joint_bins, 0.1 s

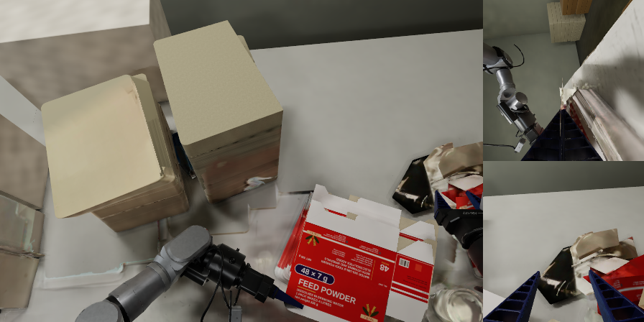R joints 31 -87 -19 -118 -24 24 -21, 447 -497 164, 88 -12 -45, -14 -99 0, 70. L joints -66 32 -80 -62 -15 -73 122, 249 -97 97, -59 -80 -13, 13 6 -99, 3. Camera 259 -11 913, 42 0 -91, -11 -99 -6

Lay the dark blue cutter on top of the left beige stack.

128 128 128 128 128 128 128 173 128 128 128 128 128 128 128 0
